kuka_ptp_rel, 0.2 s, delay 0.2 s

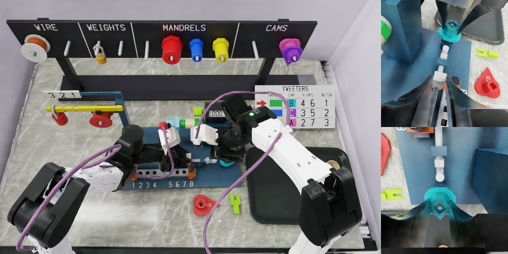R joints 24 104 81 -57 -20 -65, 319 -132 94, 0 38 -93, 100 2 1, 30. L joints -29 107 45 43 49 5, 318 -14 95, 17 -96 -22, -97 -21 15, 22. Camera -24 5 951, 46 -3 -89, -2 -100 3

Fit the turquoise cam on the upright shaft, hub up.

R: PTP_REL {A1 0.02, A2 0.21, A3 -0.20, A4 0.08, A5 0.09, A6 0.00}
R: GRIP(0.0)
L: PTP_REL {A1 0.04, A2 0.15, A3 -0.04, A4 0.17, A5 0.05, A6 0.02}
L: GRIP(0.0)
